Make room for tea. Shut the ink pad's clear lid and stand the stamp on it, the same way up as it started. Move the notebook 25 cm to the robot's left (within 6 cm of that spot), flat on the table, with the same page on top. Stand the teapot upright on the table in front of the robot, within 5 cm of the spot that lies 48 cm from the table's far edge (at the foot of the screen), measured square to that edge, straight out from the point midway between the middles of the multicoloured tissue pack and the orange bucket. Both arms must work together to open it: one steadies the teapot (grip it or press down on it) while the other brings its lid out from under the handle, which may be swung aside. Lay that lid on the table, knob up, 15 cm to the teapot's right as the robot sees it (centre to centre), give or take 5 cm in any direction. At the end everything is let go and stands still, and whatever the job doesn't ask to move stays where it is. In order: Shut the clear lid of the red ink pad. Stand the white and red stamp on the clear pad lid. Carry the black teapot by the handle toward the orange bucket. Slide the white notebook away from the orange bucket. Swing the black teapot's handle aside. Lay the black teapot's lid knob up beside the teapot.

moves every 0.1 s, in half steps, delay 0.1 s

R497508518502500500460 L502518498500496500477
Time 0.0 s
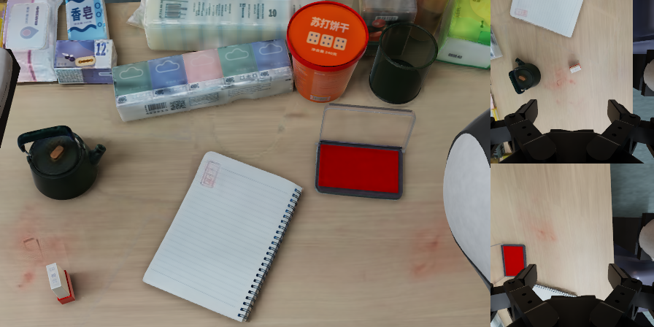C564 R561650306501600496494496400085e552563191 L436646315501600499495499400085e428563198

R492516536504500500460 L502538498500492500477
R484534571506500500460 L504580494500482500480
R476550603506502500460 L508618492500474500490
R469566629506502500460 L511648491500466500500
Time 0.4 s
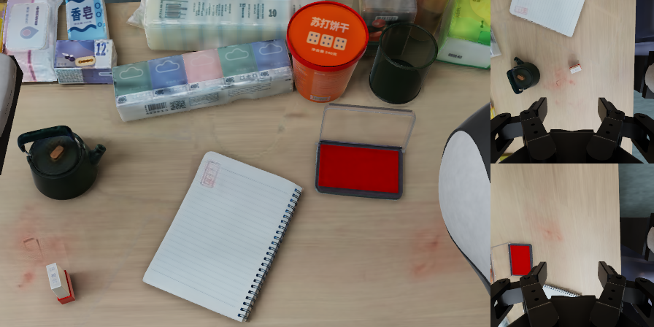C564 R561652313502600501495501400053e553561197 L436653315501600499500499400062e428562199

R464574644506504500460 L511664487500462500500
R462580654506504502460 L511668487500460502500
R460580656506504502466 L509668486500460502500
R461580658506504504475 L509660488500462500500
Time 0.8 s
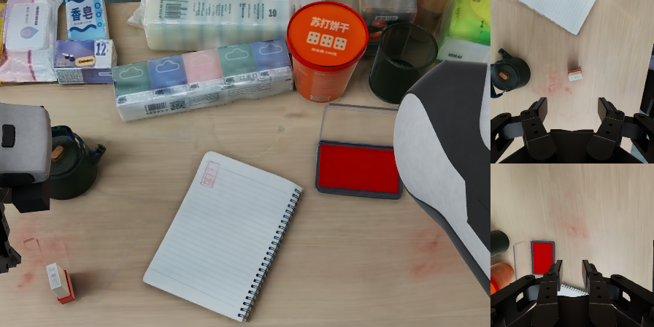C564 R557661332503600508494508400015e553556216 L438676313500600500517500401062e430559208

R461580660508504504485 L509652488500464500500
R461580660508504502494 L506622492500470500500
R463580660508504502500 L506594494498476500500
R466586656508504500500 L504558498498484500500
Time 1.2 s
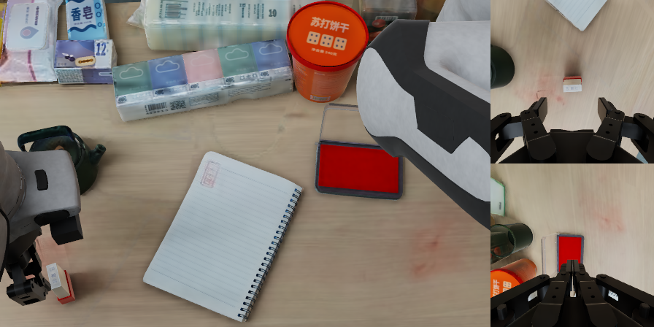C564 R552671354501599513493513401001e554557239 L439695312500600500531500405062e432556222

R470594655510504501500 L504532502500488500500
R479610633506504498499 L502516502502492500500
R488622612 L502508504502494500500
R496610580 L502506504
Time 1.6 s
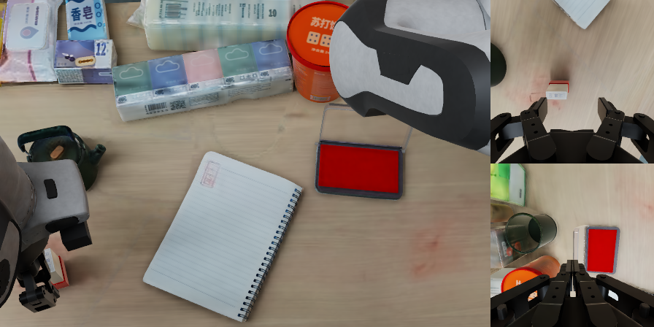C564 R548683372501599517492517402001e554563259 L439698312500600499533500406062e433555229

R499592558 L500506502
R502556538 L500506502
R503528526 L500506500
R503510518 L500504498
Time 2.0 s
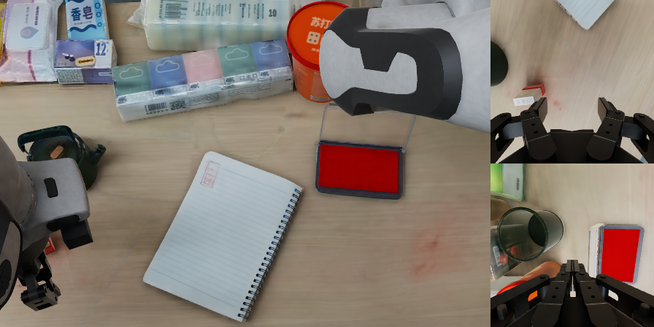C564 R547694378500599516491516402001e554568270 L439699312500600500535500406062e433555229

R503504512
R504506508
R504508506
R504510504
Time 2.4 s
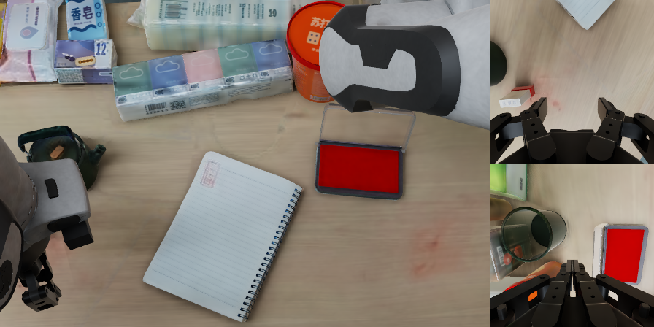C564 R547694379501599517491517402001e554569271 L439699312500600500535500406062e433555230

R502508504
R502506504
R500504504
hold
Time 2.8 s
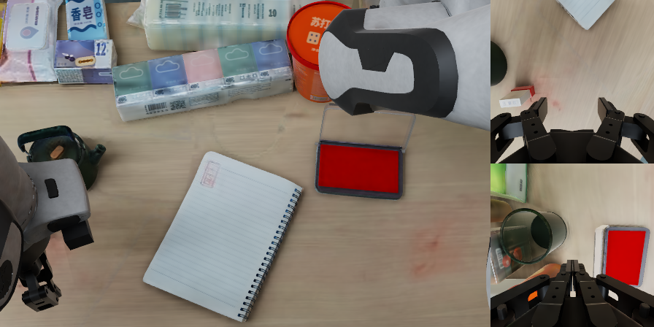C564 R548695379502599517491517402001e554569272 L439699312500600500535500406062e433555230

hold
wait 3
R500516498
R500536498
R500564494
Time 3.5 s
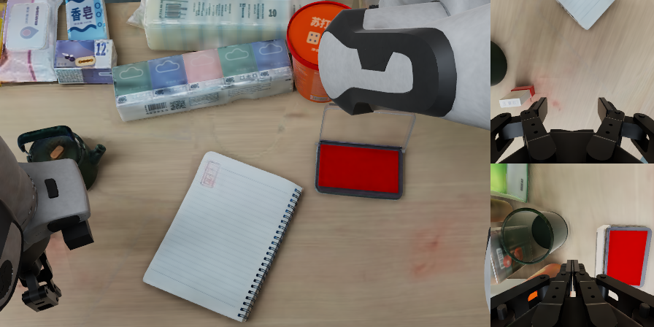C564 R548696380502598517491517402001e554571273 L439699312500600500535500406062e433555230

R501588490
R498576462494500502499 L498498506500512500484
R496554434488500501499 L493498512500524500484
R493526411484500501499 L489498521500542500487
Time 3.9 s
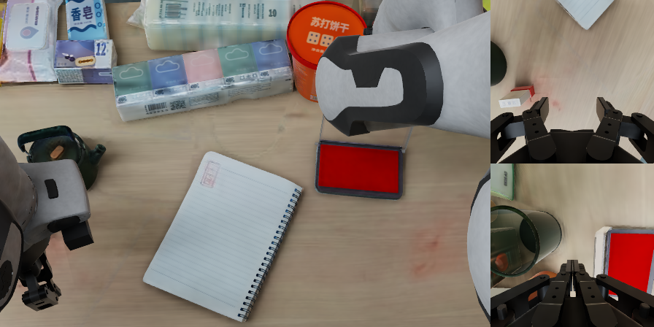C564 R548707378502599516491516402001e554574277 L439699312500600500533500406049e433555230

R500500500500500500499 L500500500500500500500
R500500500 L500500500500500500500
R501492514
R502496506
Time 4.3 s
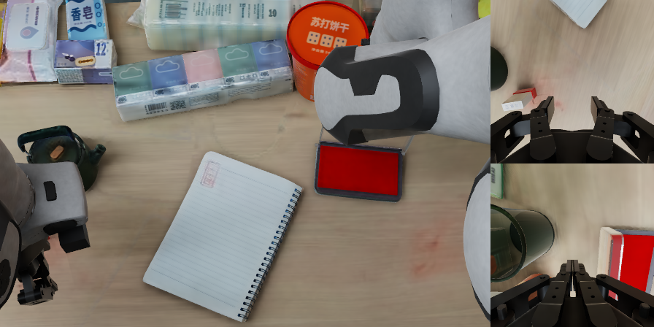C564 R547708377502599515491516402001e553574278 L439699312500600500529500404046e433555230

hold
hold
hold
hold
hold
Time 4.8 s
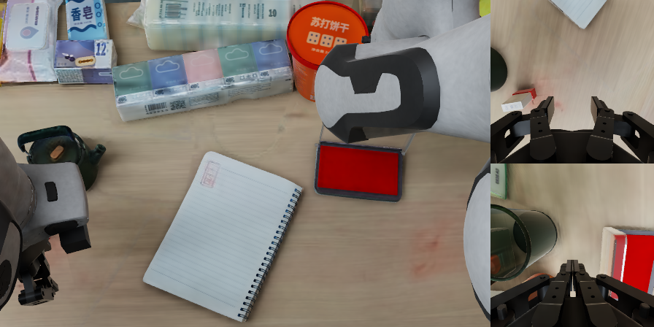C564 R547708378502599516491516402001e553574278 L439699312500600500529500404046e433555230

hold
hold
hold
hold
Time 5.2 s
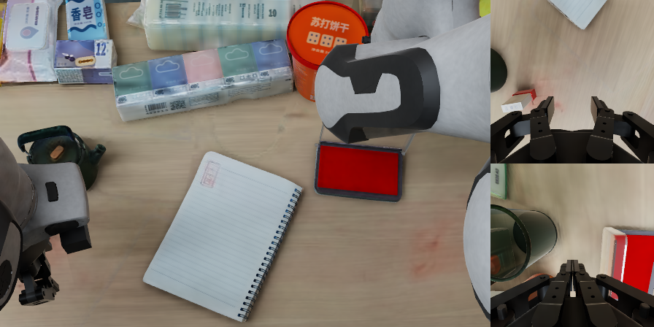C564 R547708378502599516491516402001e553574278 L439699312500600500528500404046e433555230

hold
hold
hold
R499498486490500501499 L496500506500512500500
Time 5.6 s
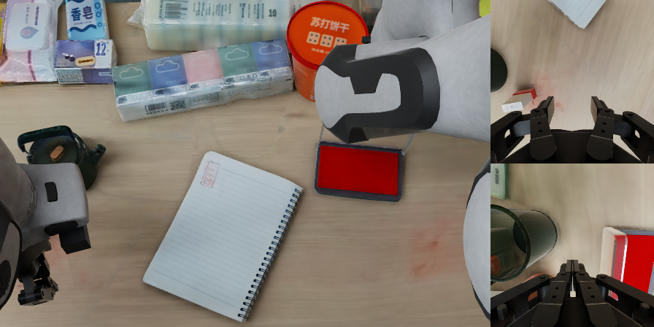C564 R547708378502599516491516402001e553574278 L439699312500600500528500404046e432555230

R495496474482502501499 L493500514500524500500
R494494458472502502499 L489500523500544500500
R491490451468504504499 L484500533500556500500
R485488445476502507499 L482502541498564498500
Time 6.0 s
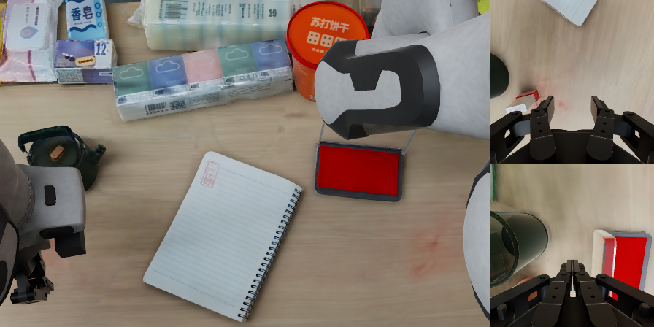C564 R548709373503600506491507401001e553574278 L438698313499600501513501401046e432555231

R481488439484502507499 L482504545498566498500
R482494429490502507499 L483506547496568500500
R483500415492502506499 L483508547496570500500
R485508411496502506499 L483508547496570500500
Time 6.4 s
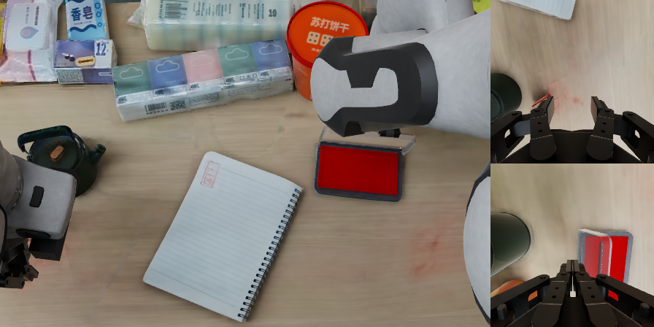C564 R547711367503600500491501400001e553573277 L435698318499600502480502402046e430555234

R485516413498502506499 L481508547496570500500
R486522425500502506499 L481508547496570500500
R487524437 L479508547496570500500
R488522453 L479508547496570500500
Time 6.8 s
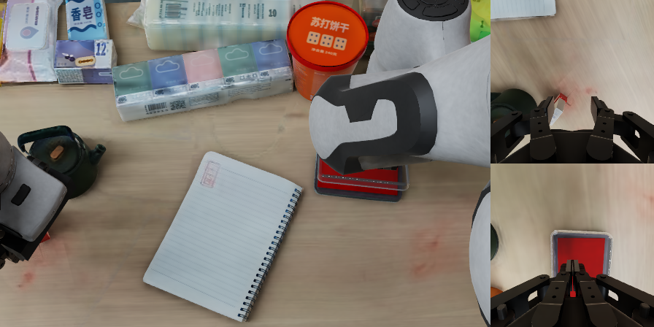C564 R546716357502600500491500400001e553572276 L432698324500600502448502414046e429555239

R488518465 L479508547496570500500
R489510477 L479508547496570502500
R491504485 L479508547494570502500
R491486487 L482508541494560502500
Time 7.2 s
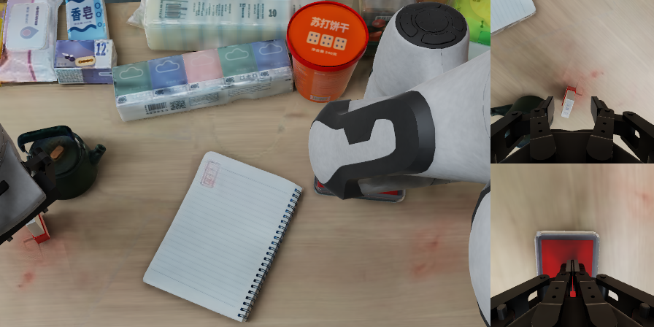C564 R546718354502600500491500400001e553572275 L430698329500600503423502437046e429556243

R491470483 L484508535494552500500
R493436476 L489508523494534500500
R494402464 L493506516494520500500
R518396433498510504540 L497504510494512500500
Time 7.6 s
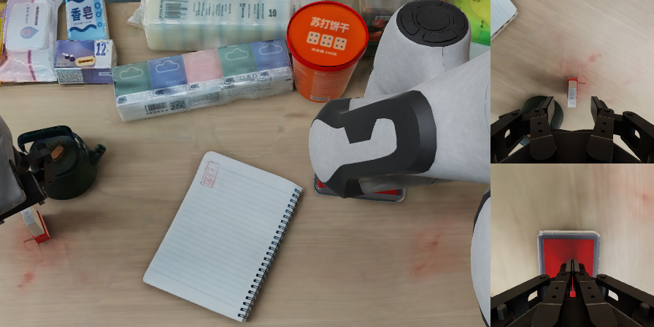C564 R546715355502600501491501400001e553570272 L428698333500600503412501452046e429556247

R539402402496516504540 L500504508494508500500
R565430375496522504540 L498504506494506500500
R582456360496526504540 L498504506494504500500
R588474356496528504540 L498504506494504500500
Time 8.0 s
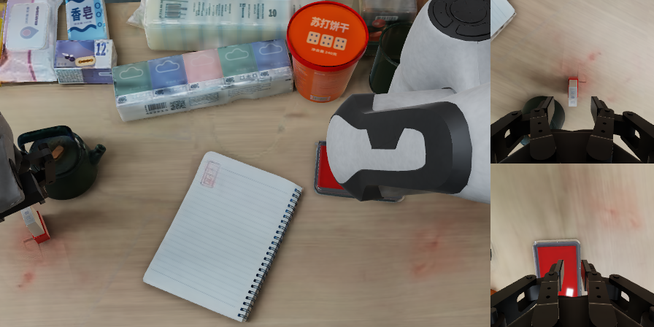C564 R554704344502600500482501402031e555563260 L428698333499600502411500454046e429556248

R588482360498530504540 L498502504
R577484374500528504540
R568482383502526504536
R549482408504520504527
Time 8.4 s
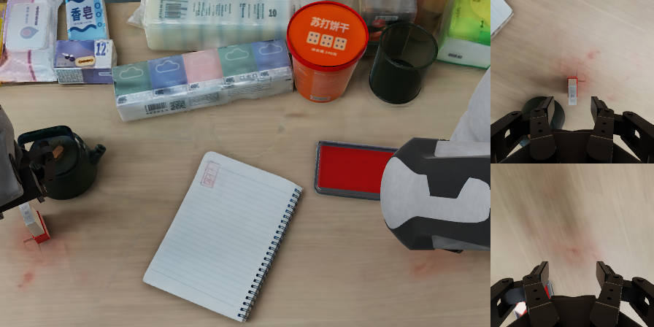C564 R568704327502600498469499405067e557559249 L428699334499600500410499456046e429557249

R532482428504514504518
R515484453504508504510
R504486470504504504500
R497488480
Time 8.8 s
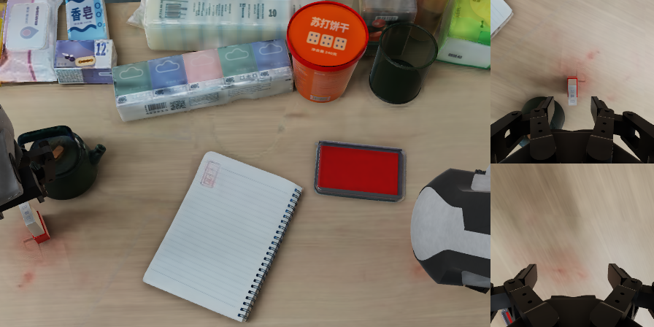C564 R572703320502600498464499407085e558557243 L428699334499600500410499456046e429557249

R497490484
R497490486
R497492486
R497492488
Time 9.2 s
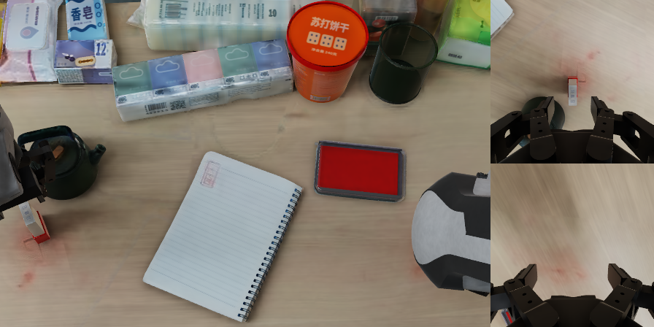C564 R572703319501600499463500407085e558557242 L428699334500600500410500455046e429557249

R499492490
R498494496
hold
hold
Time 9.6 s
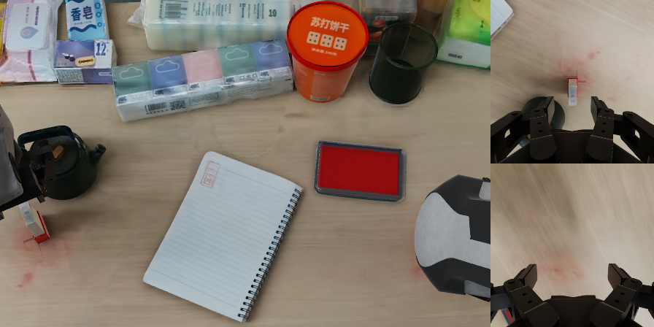C564 R572702318500600500463500407085e557556239 L428699334500600500410500455046e429557249

hold
hold
hold
hold
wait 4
